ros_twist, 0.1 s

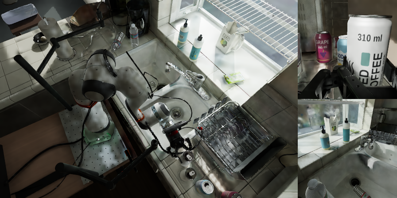R 316 -472 105, -9 -100 3, -100 8 -3, 57. Camera 86 -480 1013, 23 41 -88, 87 -50 0

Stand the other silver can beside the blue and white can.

twist: {linear: {x: 0.001, y: -0.004, z: -0.026}, angular: {x: 0.00, y: 0.00, z: 0.00}}
gripper: {position: 0.057}
